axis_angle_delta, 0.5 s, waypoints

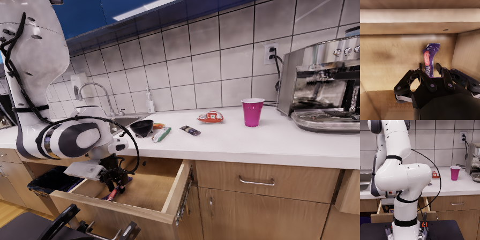R 373 111 -138, 0 0 -100, -2 100 0, 51. Camera 84 -306 245, 90 32 -30, 30 -95 -13

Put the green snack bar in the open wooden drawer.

position: 2.1 -1.8 16.9; rotation: -0.48 -0.02 -0.88 0.4; gripper: 5.1
